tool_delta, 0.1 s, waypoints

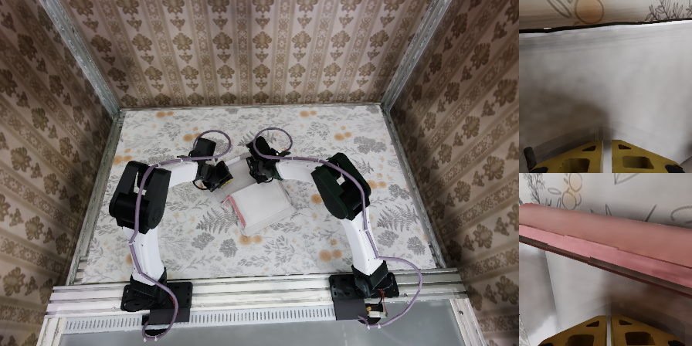R -10 921 582, -30 82 50, 38 58 -72, 0. L -104 921 528, 45 85 28, 75 -53 39, 0. Camera 935, 1 86 52, 100 -1 0

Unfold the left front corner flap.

R499478469 L488474509509496499500
